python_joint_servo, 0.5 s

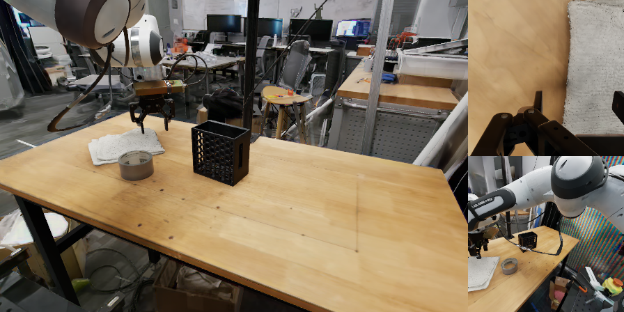R joints -4 60 36 -69 -35 118 -19, 714 243 45, -1 0 -100, -79 62 1, 75. Camera 49 -367 393, 81 38 -45, 44 -90 2
arm.servo_j([-0.072, 1.039, 0.620, -1.204, -0.605, 2.067, -0.324])
arm.gripper.move(0.075)

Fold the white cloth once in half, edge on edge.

arm.servo_j([-0.065, 1.084, 0.614, -1.170, -0.628, 2.083, -0.344])
arm.gripper.move(0.038)
